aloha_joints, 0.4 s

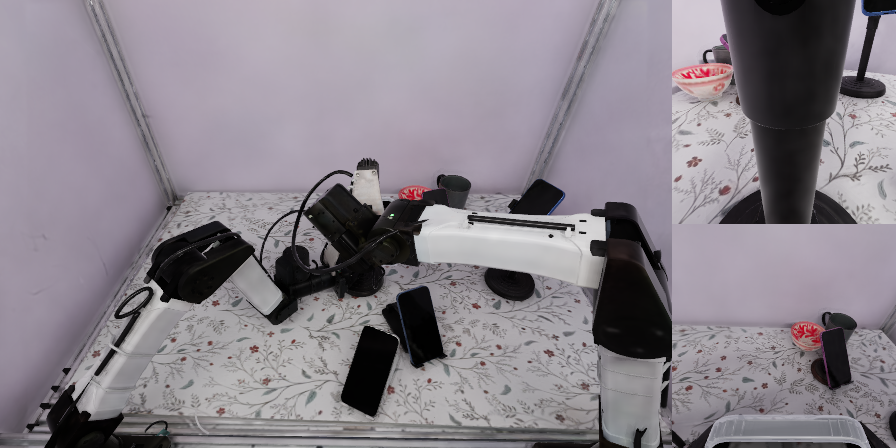R joints 63 113 98 -34 66 38, 351 -53 260, 93 -19 -30, -15 -98 16, 76. L joints -41 146 72 70 22 1, 407 -39 52, 45 -89 -5, -89 -45 0, 16. Camera -174 4 668, 76 3 -64, 2 -100 -2
[-0.711, 2.545, 1.257, 1.223, 0.389, 0.018, 0.17, 1.096, 1.981, 1.714, -0.601, 1.147, 0.660, 0.80]

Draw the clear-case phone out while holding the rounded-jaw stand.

[-0.710, 2.509, 1.246, 1.191, 0.391, 0.014, 0.00, 1.174, 1.692, 1.516, -0.521, 0.864, 0.274, 0.64]
